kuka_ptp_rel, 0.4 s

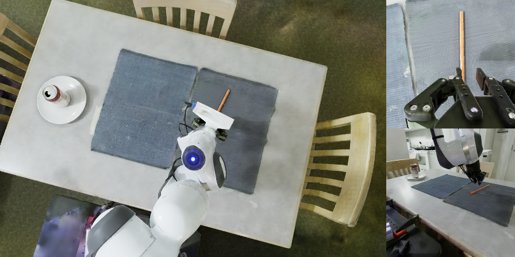R joints -32 34 0 -123 -61 190 -137, 603 -224 72, 49 -10 -86, -21 -98 -1, 30. Camera 391 -190 1253, 14 3 -99, 26 -97 1

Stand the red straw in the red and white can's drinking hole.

PTP_REL {A1 3.14, A2 4.80, A3 -2.47, A4 4.41, A5 0.79, A6 0.92, A7 0.17}
GRIP(29.7)
